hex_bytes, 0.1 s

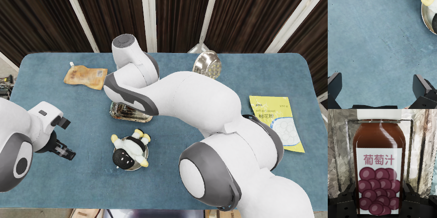R -123 827 401, -1 100 -8, 99 0 -15, 46. L -329 668 132, 0 100 0, 86 0 -50, 85. Camera 854, 1 93 37, 100 -1 0

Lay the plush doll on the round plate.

800800800800800800000800800800800800800000
